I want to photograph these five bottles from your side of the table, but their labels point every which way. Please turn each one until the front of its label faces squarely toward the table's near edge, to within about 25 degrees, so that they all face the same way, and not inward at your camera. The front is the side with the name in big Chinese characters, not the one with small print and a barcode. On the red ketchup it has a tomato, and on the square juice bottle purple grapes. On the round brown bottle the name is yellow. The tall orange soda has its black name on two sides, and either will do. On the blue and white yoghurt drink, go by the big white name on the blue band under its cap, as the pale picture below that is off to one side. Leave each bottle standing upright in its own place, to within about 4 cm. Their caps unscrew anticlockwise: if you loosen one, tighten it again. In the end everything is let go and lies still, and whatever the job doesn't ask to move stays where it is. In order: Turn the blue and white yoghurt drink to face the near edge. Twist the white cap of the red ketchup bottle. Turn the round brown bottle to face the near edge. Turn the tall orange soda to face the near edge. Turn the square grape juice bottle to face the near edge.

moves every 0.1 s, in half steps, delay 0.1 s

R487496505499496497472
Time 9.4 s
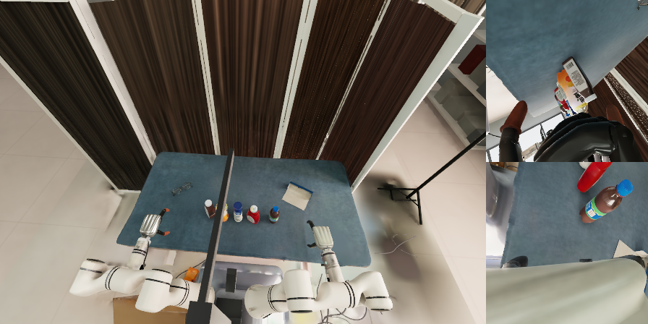C551 R591775350452580538504460591102e613700275 L405775367574556537490455589100e374705291

R474494510498494495472
R441486525498486490492
R416478538496482485500
R392468549495476481500
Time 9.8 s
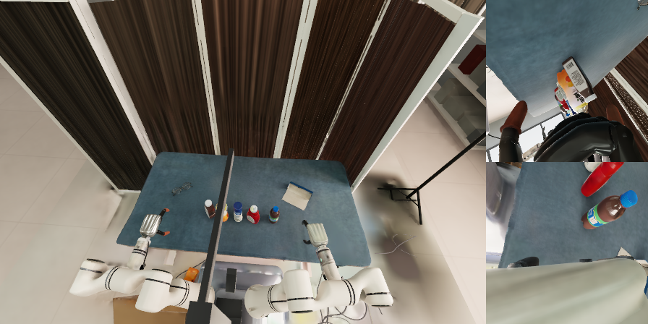C551 R583773353456584533495462592074e613697279 L405775367574556537490455589100e374705291

R379468553493472480500
R374466555492470479500
R374468555492472479500
R371474556492472479500
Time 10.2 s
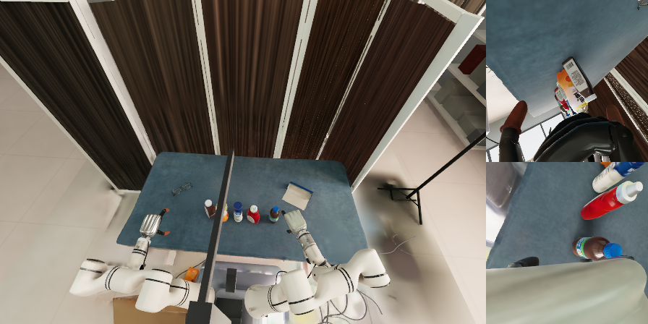C551 R559767364466592521471469590074e610689292 L405775367574556537490455589100e374705291

R370484555492472479500
R366494553492472479500
R364502552492472479500
R364506552492470479500
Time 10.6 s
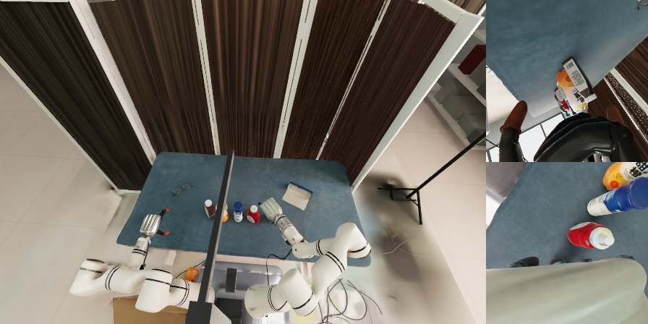C551 R533765375480597510449481584074e598683312 L405775367574556537490455589100e374705291

R366506553492470479500
R379506548493474480500
R393504541493478482500
R428506526495484487500
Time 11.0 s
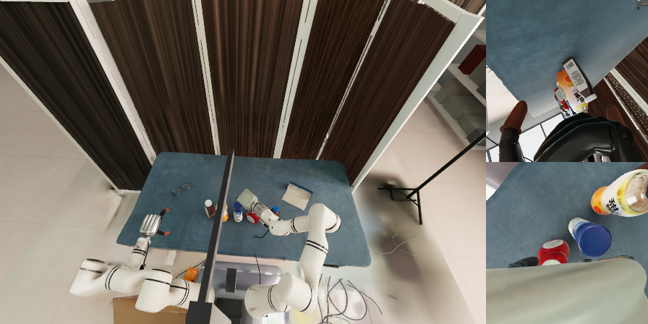C551 R508766386494600502431494573074e578678329 L405775367574556537490455589100e374705291

R454504515497490492500
R482506505498496495500
R493502501
hold
